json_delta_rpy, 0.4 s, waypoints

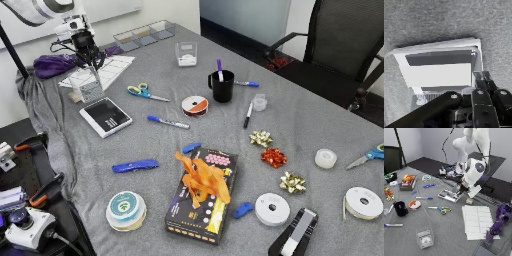R 455 229 104, -6 -43 -90, 99 -12 -1, 3. Camera 267 -714 624, 40 62 -68, 81 -58 -6

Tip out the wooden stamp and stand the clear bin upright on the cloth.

{"arm": {"position": {"x": 1.6, "y": -7.0, "z": 21.1}, "rotation": {"roll": 25.4, "pitch": 1.2, "yaw": 0.3}, "grip": 0.00}}
